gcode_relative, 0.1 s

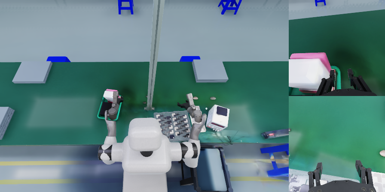R 463 -338 193, 77 20 -60, 27 -96 2, 72. L 545 229 169, 89 -11 -45, -11 -99 3, 29. Camera -151 25 1402, 49 -2 -87, -2 -100 1

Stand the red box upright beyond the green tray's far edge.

T2 G91 G1 X-17.4 Y7.2 Z-13.9 A1.2 B7.7 C1.7 S14.7
